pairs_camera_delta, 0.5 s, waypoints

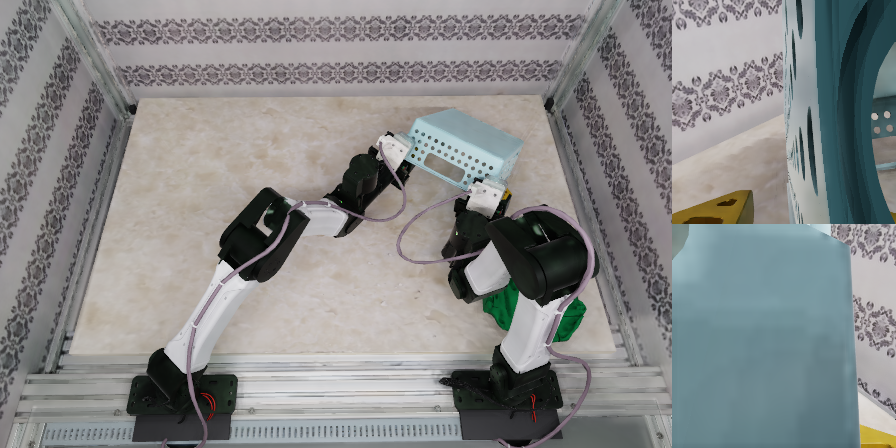R 328 -73 967, 55 -73 41, 83 40 -39, 24. L 161 -174 1041, 65 -67 37, 76 61 -24, 23. Camera 944, -1 -50 -87

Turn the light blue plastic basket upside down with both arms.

R: position x=-30 y=+84 z=+53 rotation rx=-7.5 ry=-3.7 rz=+5.4 grip=+1 | L: position x=-33 y=+77 z=+42 rotation rx=-7.0 ry=-5.8 rz=+0.6 grip=+1
